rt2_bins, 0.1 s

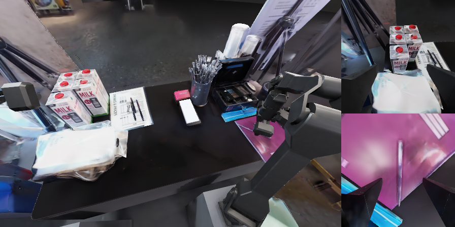R 260 -538 46, -10 -8 -99, -74 67 2, 73. L 352 279 296, 79 0 -62, -1 -100 -1, 86. Camera 24 -80 535, 63 -13 -77, -20 -98 0

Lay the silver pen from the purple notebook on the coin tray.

0 129 128 124 128 128 127 67 128 128 128 128 128 128 0
